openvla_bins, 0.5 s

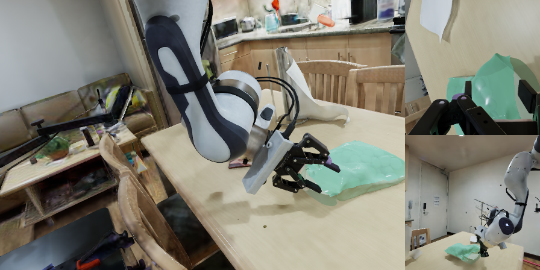R 272 96 614, 89 45 6, -42 78 47, 59. Camera 468, -24 -89 -39

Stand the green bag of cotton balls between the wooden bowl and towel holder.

130 86 115 127 127 128 0
